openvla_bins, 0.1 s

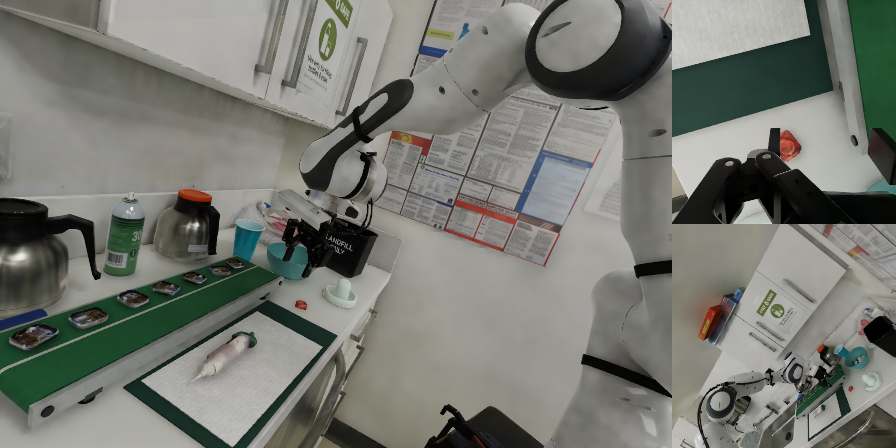R -99 105 809, -42 87 26, -72 -49 49, 67. Camera 432, 29 -93 -23

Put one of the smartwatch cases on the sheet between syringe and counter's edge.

107 123 133 127 129 127 192
